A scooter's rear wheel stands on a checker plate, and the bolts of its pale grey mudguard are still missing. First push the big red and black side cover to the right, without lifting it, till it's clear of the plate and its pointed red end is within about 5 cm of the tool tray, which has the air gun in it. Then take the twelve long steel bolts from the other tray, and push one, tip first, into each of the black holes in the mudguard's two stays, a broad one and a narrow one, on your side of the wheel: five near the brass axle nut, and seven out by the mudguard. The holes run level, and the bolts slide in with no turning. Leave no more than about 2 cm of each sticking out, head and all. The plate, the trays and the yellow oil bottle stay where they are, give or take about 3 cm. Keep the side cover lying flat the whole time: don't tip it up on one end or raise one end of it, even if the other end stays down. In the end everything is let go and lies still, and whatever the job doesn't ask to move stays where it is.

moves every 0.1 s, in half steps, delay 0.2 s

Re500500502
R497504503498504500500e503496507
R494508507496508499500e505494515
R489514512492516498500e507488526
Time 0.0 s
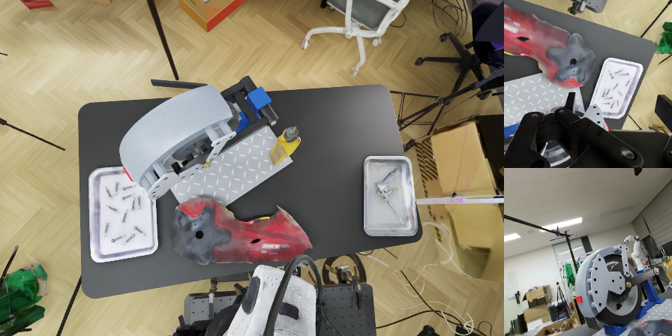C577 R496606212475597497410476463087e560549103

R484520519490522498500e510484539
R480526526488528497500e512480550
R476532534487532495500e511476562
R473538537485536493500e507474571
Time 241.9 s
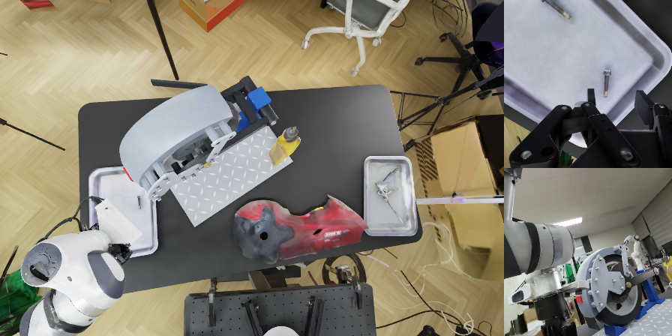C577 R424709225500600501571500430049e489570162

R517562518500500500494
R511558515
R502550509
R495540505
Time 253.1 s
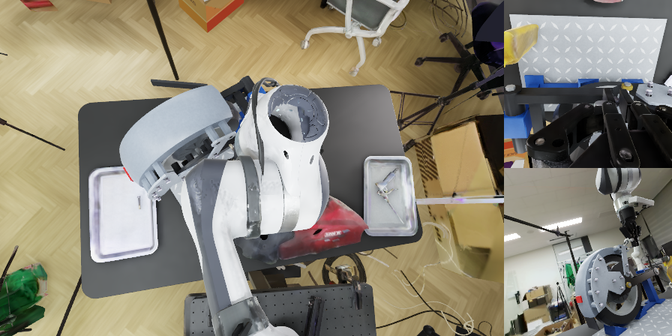C577 R511646279492600505418497443013e535544163

R503490531502500492490
R504490529502500492490
R504490529502500492490
R502490527502502492490
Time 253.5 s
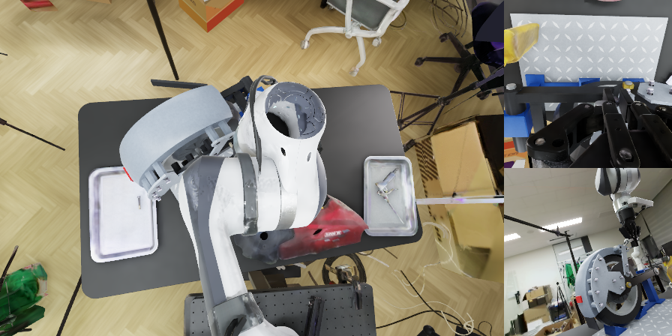C577 R511646280493600506417497444013e534545164

R503490525501502494490
R500494518
R499496512
R499498506
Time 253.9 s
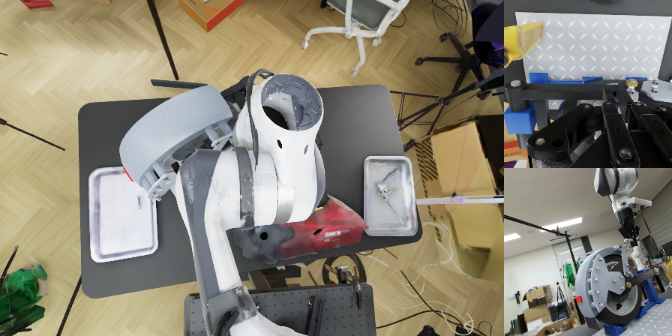C577 R511645282495600506417499444013e532546165

hold
hold
R501498496
R499498496
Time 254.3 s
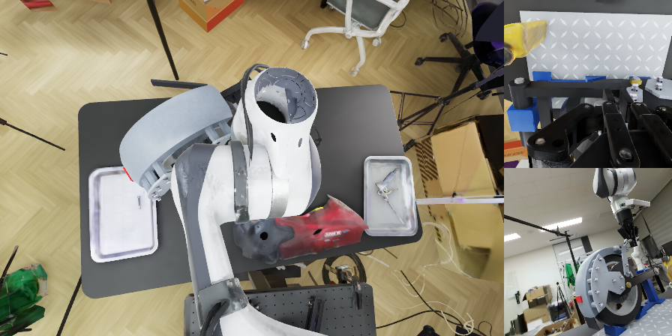C577 R511645284496600506417501444013e531546166

R499498496
R499498496
R499498496
R499498496
R499498496
R499498496
R499498496
R499500496
R499500496
R499500496
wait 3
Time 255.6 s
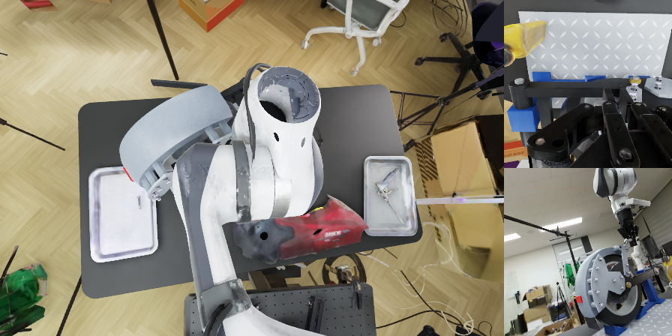C577 R511645284496600506417500444013e531546166

hold
hold
hold
hold
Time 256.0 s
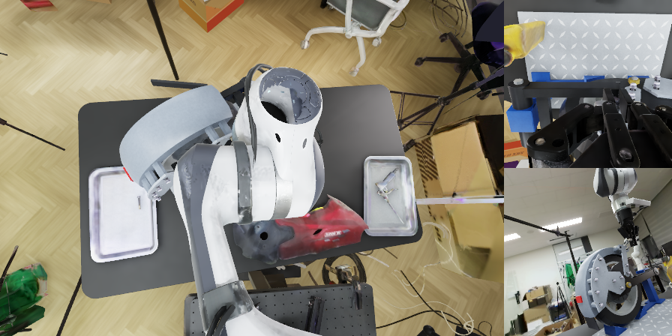C577 R511645283495600506417499444013e531546166

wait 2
R499500506
R498500508
R495500511
R495500515
R489500520
R486500526
R486500526
R483500529
R480500535
R477500538
R475500542
R472500543
R475500542
R478500536
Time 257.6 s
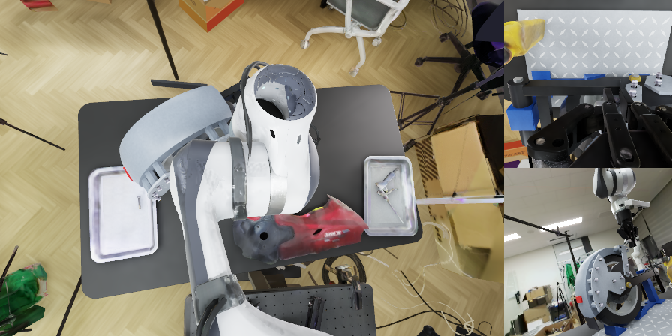C577 R510645285496600506416500445013e529547167

R483500531
R486500526
R489500522
R490500518
